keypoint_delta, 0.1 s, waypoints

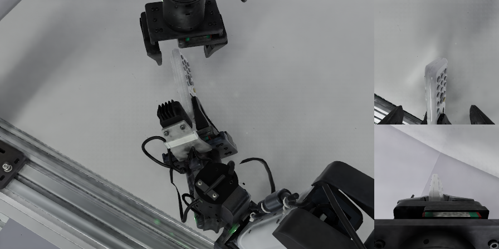R 9 605 355, -19 1 98, -89 42 -18, 22. L -4 551 425, -2 100 3, 98 1 18, 71. Camera 703, 1 88 47, 100 -1 0

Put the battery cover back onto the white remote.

R500501500474501494528500505 L501500500502501501494499498
